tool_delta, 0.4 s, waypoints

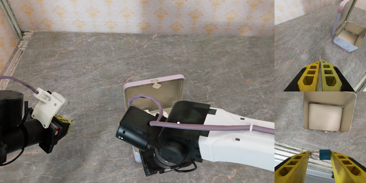R 51 565 238, -2 96 28, 96 -5 26, 47. L -197 554 336, 48 62 62, 78 3 -63, 0. Camera 697, -1 78 62, 100 2 0

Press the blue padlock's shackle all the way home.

R470510532505506500490 L529499493474500516499
